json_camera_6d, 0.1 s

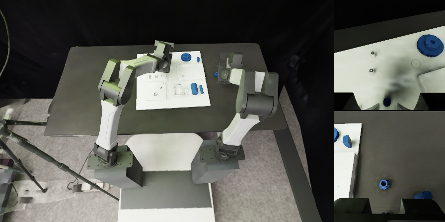R 289 -161 979, 0 -25 97, 100 -1 0, 10. L -16 -232 1022, 16 -29 94, 97 20 -10, 30. Camera 830, -1 -46 -89
{"right": {"position": [0.289, -0.161, 0.979], "rotation": [-0.013, -0.967, -0.254, 1.000, -0.013, 0.000], "gripper": 0.010}, "left": {"position": [-0.016, -0.232, 1.022], "rotation": [0.163, -0.936, -0.313, 0.974, 0.203, -0.101], "gripper": 0.030}}

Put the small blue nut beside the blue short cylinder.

{"right": {"position": [0.288, -0.161, 0.980], "rotation": [-0.012, -0.967, -0.255, 1.000, -0.012, 0.000], "gripper": 0.000}, "left": {"position": [-0.015, -0.236, 1.030], "rotation": [0.166, -0.931, -0.325, 0.971, 0.211, -0.109], "gripper": 0.030}}
